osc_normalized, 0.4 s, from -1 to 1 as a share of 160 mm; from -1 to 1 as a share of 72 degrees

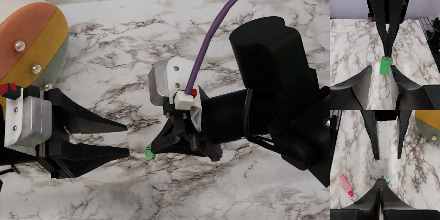R 300 3 255, -1 93 -37, 100 0 -3, 2. L 310 57 266, 2 -100 0, -100 -2 1, 31. Camera 142 0 754, 38 -2 -92, -10 -99 -2

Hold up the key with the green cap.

[0.001, 0.001, 0.002, 0.000, 0.000, 0.000, 1.00, -0.001, 0.050, -0.007, 0.000, 0.003, -0.001, 0.29]
